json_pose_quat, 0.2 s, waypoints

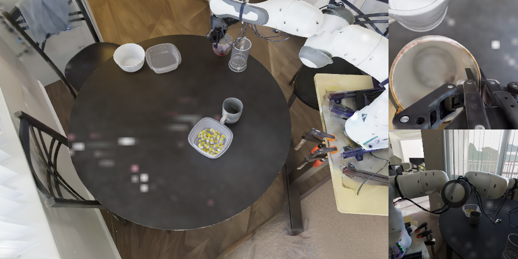R 647 -422 107, -1 20 -98, 70 70 14, 8. Camera 680 552 1053, 4 -46 -89, -100 -7 -1
{"arm": {"position": [0.647, -0.422, 0.107], "rotation": [0.043, -0.373, -0.922, -0.092], "gripper": 0.008}}

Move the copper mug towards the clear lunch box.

{"arm": {"position": [0.662, -0.392, 0.114], "rotation": [0.043, -0.373, -0.922, -0.091], "gripper": 0.000}}
